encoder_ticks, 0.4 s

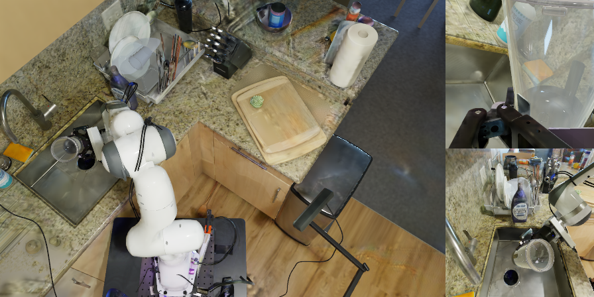R joints 6 25 22 -126 95 119 -8, 428 461 115, -13 96 -24, 77 25 59, 80. Camera -275 -184 1482, 45 0 -89, 0 -100 1
2120,2330,2300,618,3125,3404,1954,80

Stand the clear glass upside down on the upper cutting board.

2061,2233,2272,519,3155,3321,1546,39
